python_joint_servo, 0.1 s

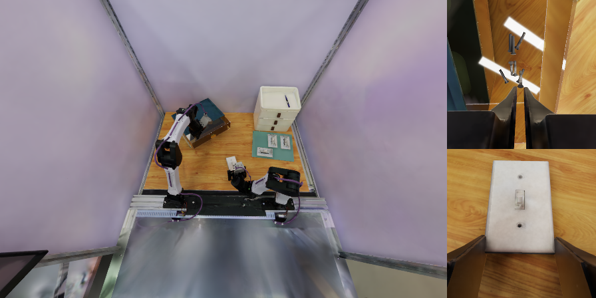R joints 73 99 22 45 53 26, 215 -40 27, 91 26 -32, 28 -96 1, 70. L joints -10 117 112 -72 14 42, 406 213 146, 16 -28 -95, -80 -59 4, 5. Camera -158 25 954, 50 1 -86, 2 -100 0
right.servo_j([1.273, 1.728, 0.378, 0.785, 0.921, 0.459])
right.gripper.move(0.070)
left.servo_j([-0.179, 2.041, 1.953, -1.264, 0.253, 0.725])
left.gripper.move(0.005)

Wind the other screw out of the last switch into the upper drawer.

right.gripper.move(0.056)
left.servo_j([-0.167, 1.996, 1.874, -1.156, 0.276, 0.724])
left.gripper.move(0.000)
